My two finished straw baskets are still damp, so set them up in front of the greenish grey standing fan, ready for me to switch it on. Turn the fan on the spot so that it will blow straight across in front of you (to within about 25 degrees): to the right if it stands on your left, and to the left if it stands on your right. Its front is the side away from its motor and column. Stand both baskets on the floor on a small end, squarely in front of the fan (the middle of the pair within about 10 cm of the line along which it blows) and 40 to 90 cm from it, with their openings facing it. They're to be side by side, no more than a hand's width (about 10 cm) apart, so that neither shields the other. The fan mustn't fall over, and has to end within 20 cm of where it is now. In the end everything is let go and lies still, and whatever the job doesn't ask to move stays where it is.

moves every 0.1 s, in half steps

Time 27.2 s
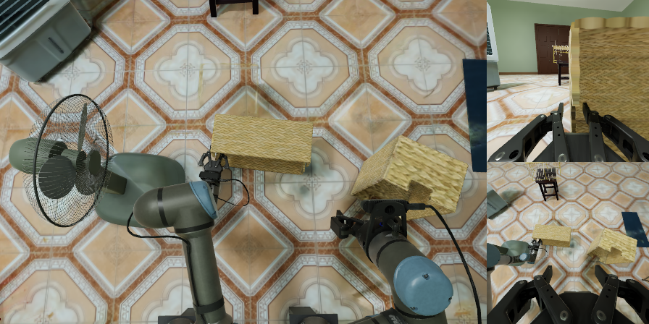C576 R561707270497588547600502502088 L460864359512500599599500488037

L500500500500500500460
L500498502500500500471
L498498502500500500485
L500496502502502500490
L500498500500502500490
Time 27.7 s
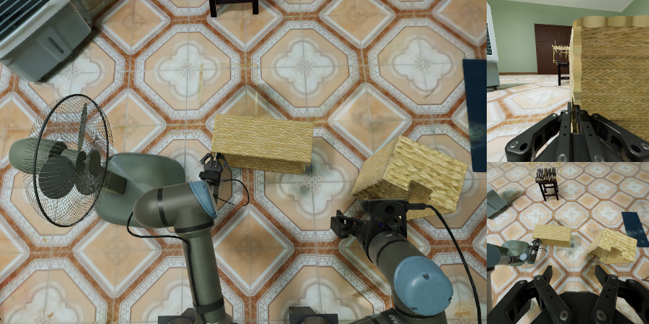C576 R561707270497588547600502502088 L460864359512500599599500488010

L500498500500500500490
hold
hold
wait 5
L498498500
L504486500500500504490
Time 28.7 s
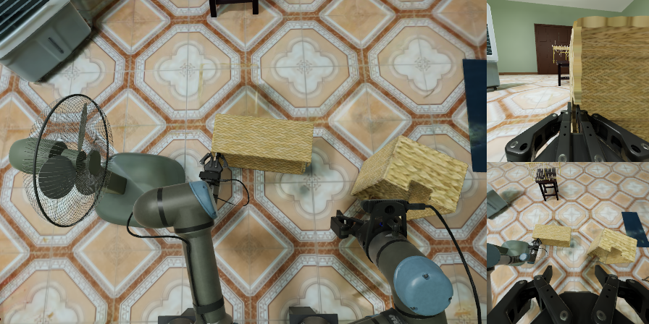C576 R561707270497588547600502502088 L460864359512500599599500488010

L508474500500500508490
L516458499501500512490
L520450497501500514490
L530428497503500520490
L538414496503500526490
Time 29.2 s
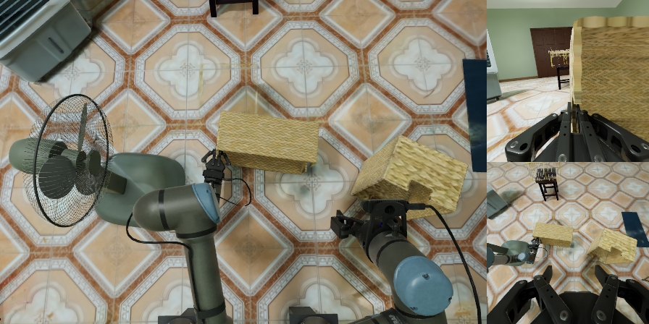C576 R561707270497588547600502502088 L464852358512500599599512488010

L552398494503500530490
L558394493503500532490
L570392493504500534490
L574394493504500534490
L580400490504500534490
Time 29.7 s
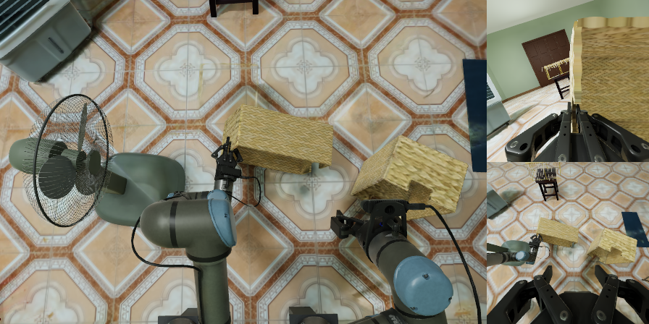C576 R561707270497588547600502502088 L477830357512501599593535489010

L582404490504500534490
L588408490504500534490
L592412490504500534490
L598418488504500534490
L602420489504500534490
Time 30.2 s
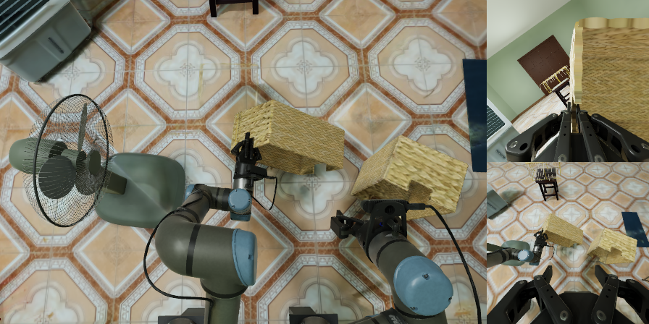C576 R561707270497588547600502502088 L499807354512501599579561490010

L606424489504500534490
L606426491504500536490
L608432489504500538490
L610432489504500542490
L606440489506500544490
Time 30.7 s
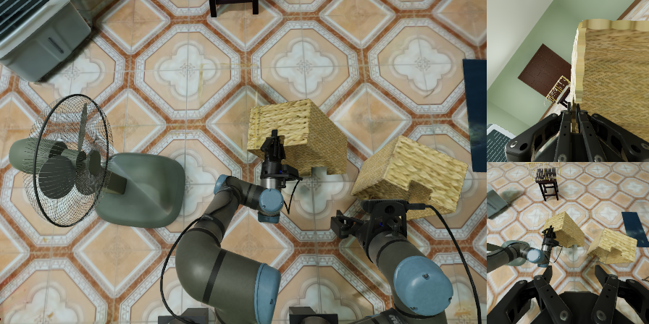C576 R561707270497588547600502502088 L521793352512502599560580492010

L600446492506500548490
L580460490506506546490
L566470489506512546490
L546484488508524540490
L540492488508532536490
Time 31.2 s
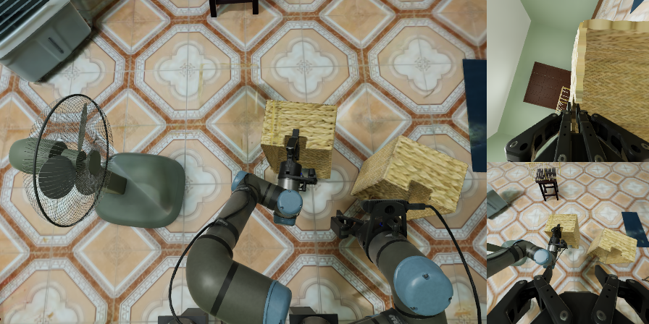C576 R561707270497588547600502502088 L539785349521502598524597493010

L529498487509538530490
L527498485509540526490
L525498485509544520490
L525498485509546516490
L525498485509546512490
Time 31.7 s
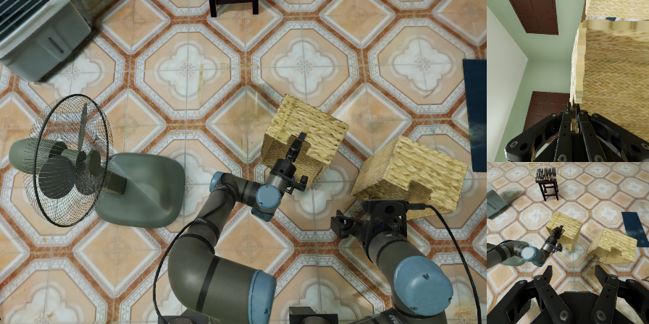C576 R561707270497588547600502502088 L545785346552502585504600495010

L523498485506546510490
L523498485504548506490
L521500487504548504490
L523504487504548502490
L523504487502548502490
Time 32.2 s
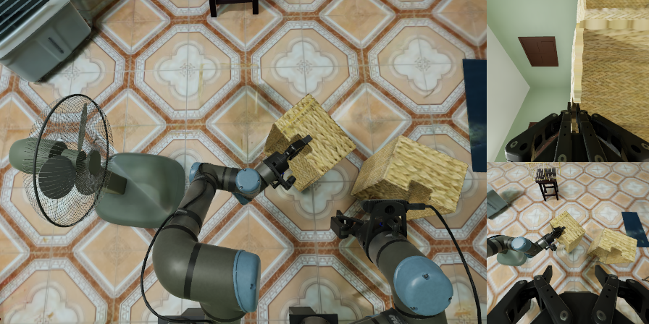C576 R561707270497588547600502502088 L551784342580501560499600499010

L523502487500550502490
L523504487500550500490
L523506487500548500490
L523508487500548500490
L523514487500548500490
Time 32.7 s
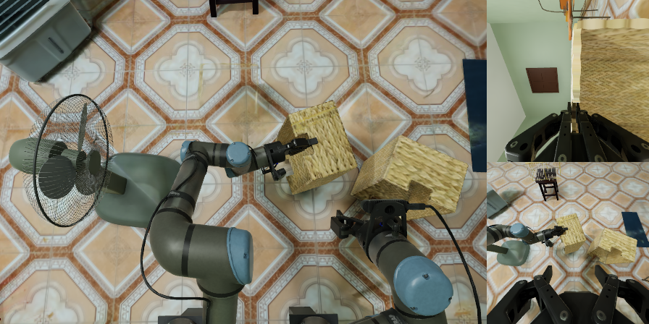C576 R561707270497588547600502502088 L556784339597501525498600500010

L524520489500548500490
L520526489498542500490
L518526491498536500490
L512526493498526500490
L512524495498520500490
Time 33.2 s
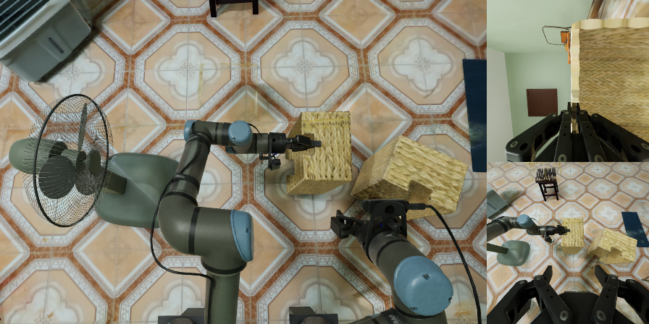C576 R561707270497588547600502502088 L560789337600501497499600500010

L508524496500512500490
L506526496500506500490
L502518498
L502510500
L502504500
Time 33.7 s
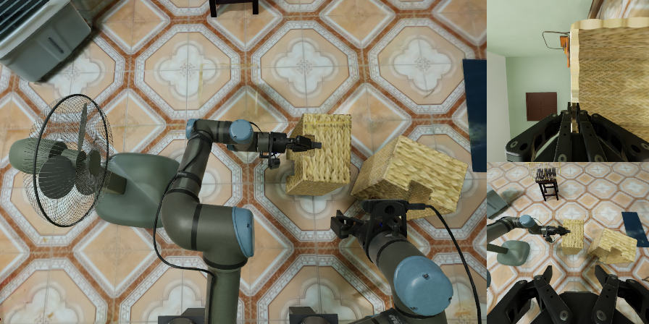C576 R561707270497588547600502502088 L561792336600501492499600501010

L502504500
L502504500
L502504500
hold
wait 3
R500500500500500500461 L498504500500500500540
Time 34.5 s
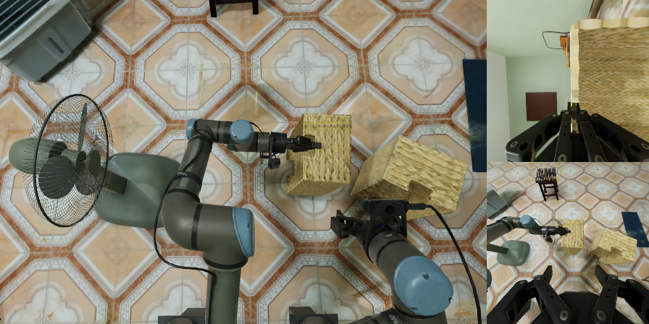C576 R561707270497588547600502502087 L561793336600501492499600500010

R500500500500500500461 L496506500500500500540
R500500500500500500461 L486510501500500500540
R500500500500500500476 L476512501500500500540
R500500500500500500491 L460512502498500500540
L450510502498500500540
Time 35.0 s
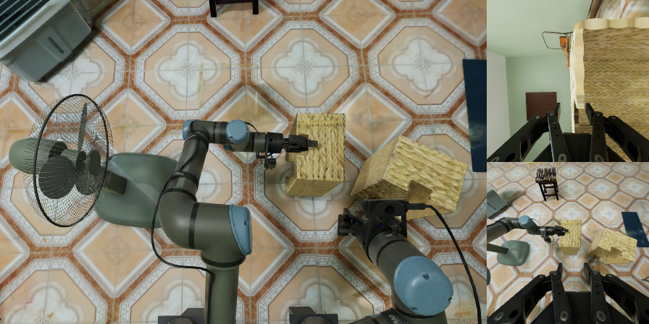C576 R561707270497588547600502502048 L556794337600501492499600500061

L432504505498500500532
L422498505500500500520
L410490506500500500508
L408488506
L391474491508520500500
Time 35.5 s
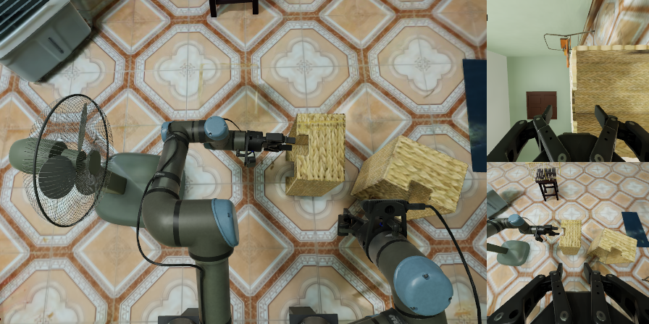C576 R561707270497588547600502502048 L540794338600502492498600500087

L381464477514540499500
L372452458524554501500
L376454448530552503500
L389448439540550504500
L401442440546548504500
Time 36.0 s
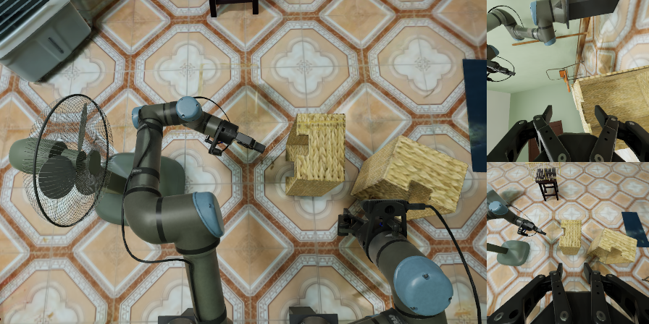C576 R561707270497588547600502502048 L513784329590508458500598519087

R520522507504496492500 L419442440548544506500
R541544516509492486500 L425442441550542504500
R571576525513488475500 L433444443552540504500
R585590528517486471500 L435446445554540504500
R599602530516484465500 L436444447554538506500
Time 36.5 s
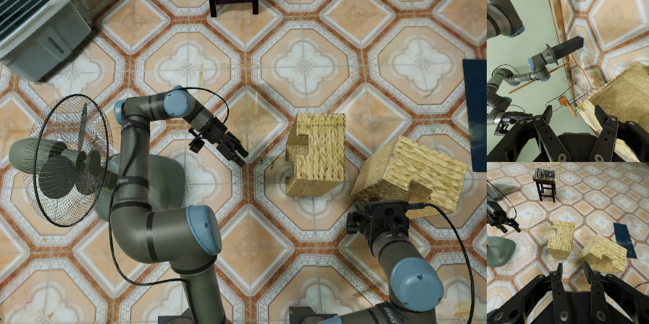C576 R574721275507583555598486510048 L494771315569536437511580558087

R602602532516484463500 L436442447554538506500
R604604531514486461500 L434440447552540504500
R604606531514486461500 L432440447552540504500
R603608527516484459500 L426436447552542506500
R603610523516484457500 L423434445550542506500
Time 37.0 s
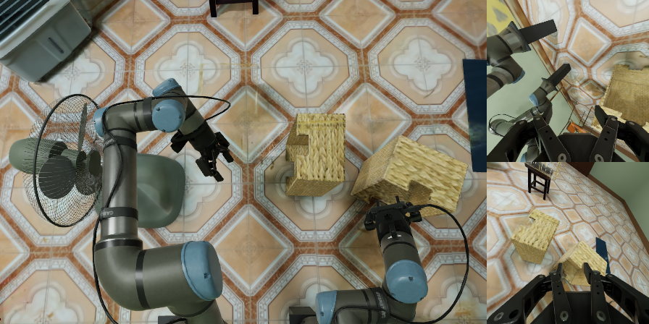C576 R597744282523571567587454518048 L479757303547565440532551580087

R601612516516484451500 L419432446548544508500
R599610510514484451500 L419434446548544508500
R562574503509490468500 L448458464532528505500
R560570503509492470500 L450458464530528505500
R538542502507496480500 L471478481516516503500
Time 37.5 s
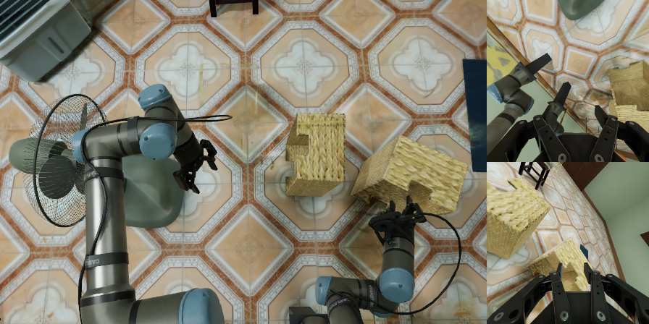C576 R613761285534556576570431519048 L466746295531581450550531581087

R562574499507492468500 L450458466530530507500
R540542500505494478500 L471478481518518503500
R562580499508492466500 L452460466530530507500
R572588501512492461500 L448456466534532508500
R588622498518488445500 L432436453548544510500
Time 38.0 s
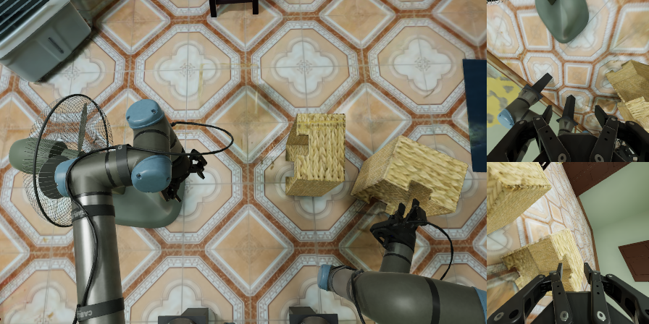C576 R629780285543537582545412516048 L455736287515594468569513571087

R580614496521488441500 L432436457548544510500
R556580505523488443500 L434438455548544510500
R543552514524490447500 L434438455548542510500
R523520521518492457500 L434436453550542508500
R515510519514494465500 L434434453550544508500
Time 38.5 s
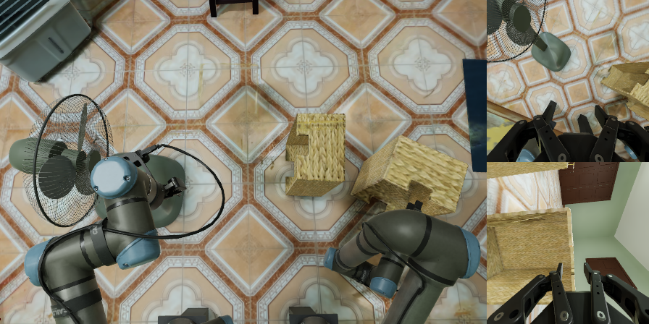C576 R639794288544503590505400502048 L440721277503600504589495545087

R507502512507498482500 L434434451548544510500
R504502504504498494500 L434434453549544512500
L438438457545540516500
L444440462543536518500
L459452472533528519500
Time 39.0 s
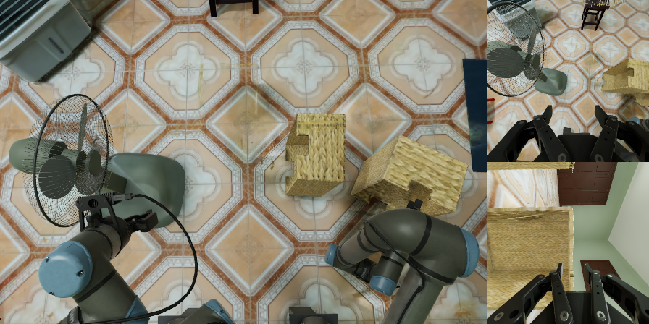C576 R640794289543499590500400499048 L426707267499592539599495512087

L467462477527522517500
L483482489514512509500
L492494494506504504500
hold
hold
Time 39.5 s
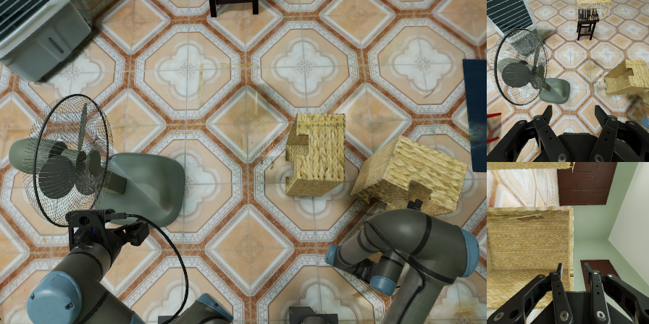C576 R640794289543499590500400499048 L423703265497588548600500505087

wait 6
R509500518500500500496
R520500535
R531498559
R535500567
R533498569
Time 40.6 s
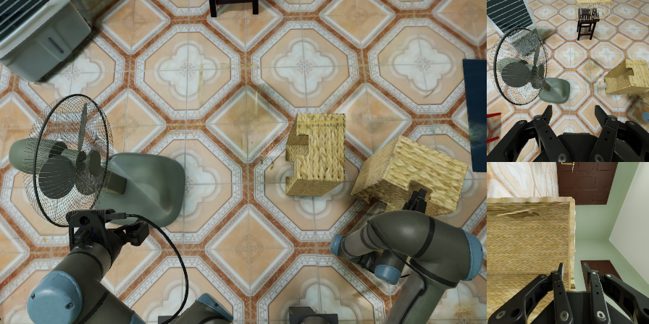C576 R645794299543499590500400499044 L423703265497588548600500505087

R531500563
R524498551
R522500545
R511498526
R505500512
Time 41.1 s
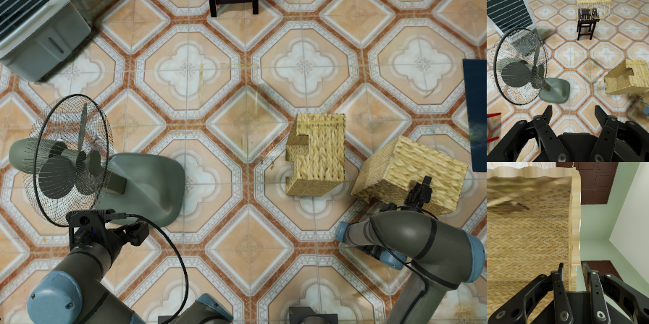C576 R650794309543499590500400499044 L423703265497588548600500505087

hold
hold
hold
R500500500500500500460
R500500500500500500460
R500498500500500500460
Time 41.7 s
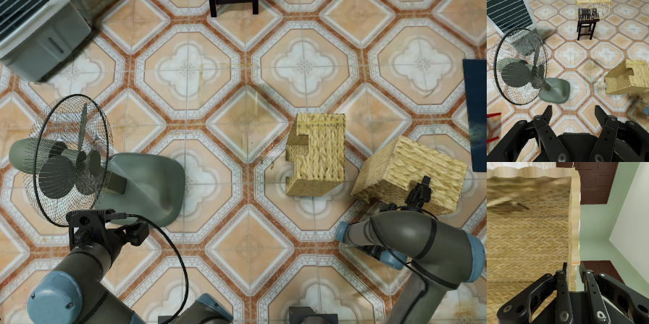C576 R650794309543499590500400499022 L423703265497588548600500505087

R500498500500500500471
R500498500500500498486
R500496500502500498490
R500486500502500500490
R500478500500500500490
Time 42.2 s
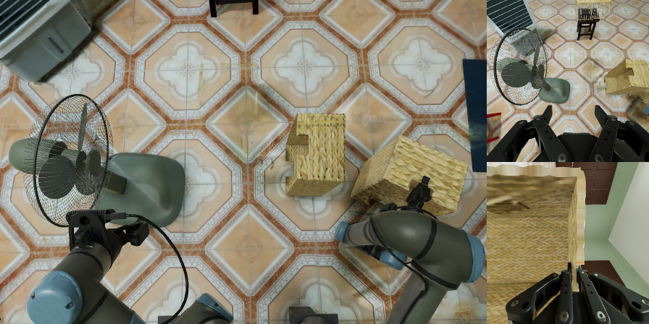C576 R650793309543499590500400499011 L423703265497588548600500505087

R491468486500504500490
R481464475500510498490
R464460452500522500490
R453458440500528500490
R436470417500538500490
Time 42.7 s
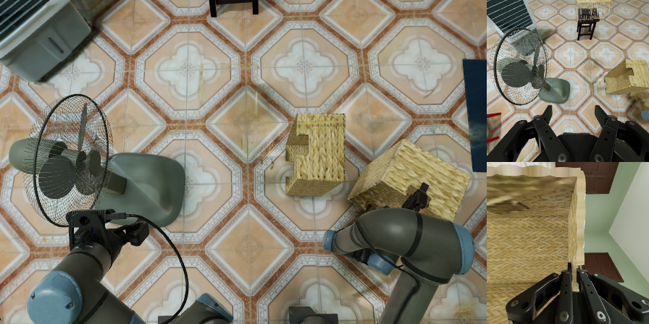C576 R645786301553499585499400500011 L423703265497588548600500505087

R428484407502542500490
R419496399500546500490
R419500399500546500490
R416500402498546500490
R414502404498548500490
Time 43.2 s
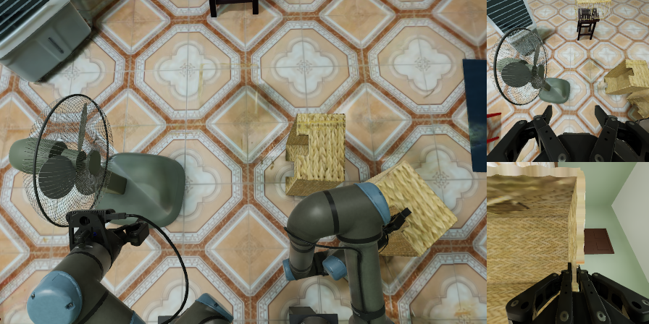C576 R625783277582499557499400499011 L423703265497588548600500505087

R408500408498548500490
R404500410500548498490
R398502418500546500490
R395500425500546498490
R387500439498544500490
